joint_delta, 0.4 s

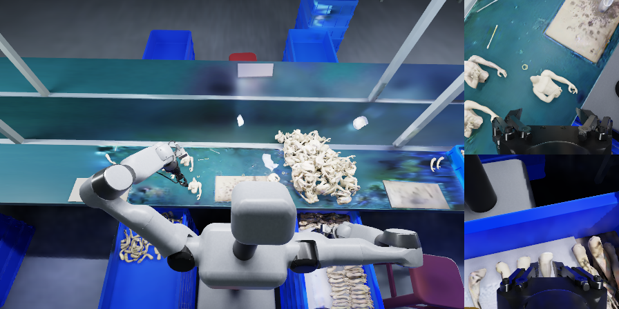R joints -73 -4 -24 99 23 16 -22, 178 -387 -145, 9 45 -89, 98 -20 0, 22. L joints 86 53 -30 -110 -88 26 37, 402 294 142, 6 -17 -98, -85 -53 4, 87. Camera -167 40 1332, 52 0 -85, 2 -100 1

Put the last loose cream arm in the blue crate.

R499504502496498496499478 L500500500500500500500501
